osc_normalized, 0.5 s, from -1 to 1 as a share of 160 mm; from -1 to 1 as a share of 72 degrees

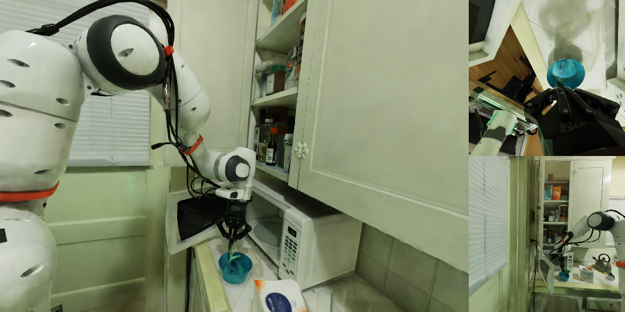R 503 22 105, -20 -7 -98, 68 -73 -9, 1. Camera 53 -404 503, 71 69 -13, 70 -71 7

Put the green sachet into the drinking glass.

[-0.033, -0.358, 0.266, 0.145, -0.151, 0.092, 1.00]
